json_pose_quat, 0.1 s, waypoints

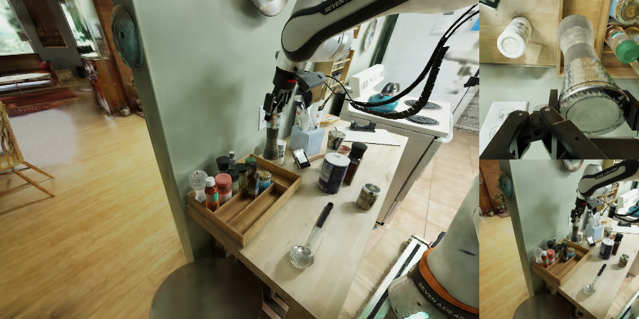R 576 -9 269, 21 6 -97, -23 97 1, 65. Camera 109 481 535, 67 -49 -57, -59 -81 0
{"arm": {"position": [0.576, -0.009, 0.269], "rotation": [0.111, -0.115, 0.987, 0.017], "gripper": 0.065}}

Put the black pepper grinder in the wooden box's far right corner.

{"arm": {"position": [0.624, 0.017, 0.251], "rotation": [0.130, -0.105, 0.986, 0.010], "gripper": 0.024}}
